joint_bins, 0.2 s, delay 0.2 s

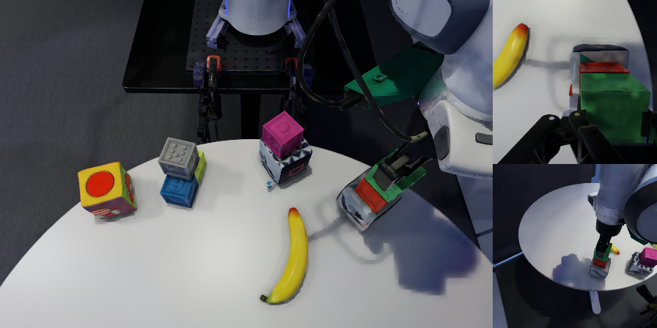R joints 13 13 12 -137 -5 149 -6, 460 211 164, 0 0 -100, -58 82 0, 49. Camera 673 -19 615, -45 -1 -89, -2 100 0

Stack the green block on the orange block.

128 127 128 127 128 128 128 255
